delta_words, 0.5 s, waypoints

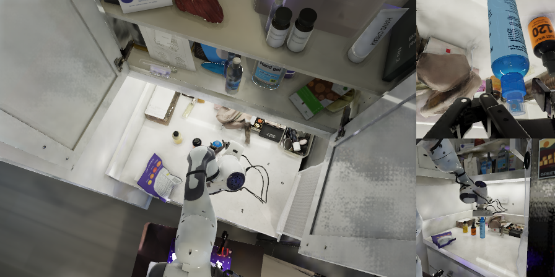R 41 1261 369, -16 77 62, -97 0 -24, 49. Camera 1433, 0 95 30, 100 0 0

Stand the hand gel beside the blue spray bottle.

R right 20 up 100 near 30 tipaway 7 cw 3 tipleft 1 open 1
